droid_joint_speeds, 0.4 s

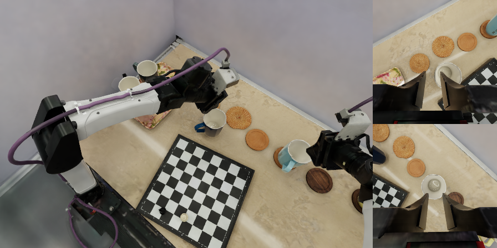R joints 7 119 114 -44 -24 -26, 519 -185 190, 53 48 -70, 67 -74 0, 34. L joints -16 104 82 -17 7 10, 480 153 170, 72 -33 -61, -47 -88 -6, 34. Camera 142 -1 762, 32 27 -91, 62 -78 -1

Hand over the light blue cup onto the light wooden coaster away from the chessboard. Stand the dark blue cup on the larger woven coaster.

[0.00, 0.00, 0.00, 0.00, 0.00, 0.00, 0.61, 0.00, 0.00, 0.01, -0.01, 0.00, -0.01, 0.61]
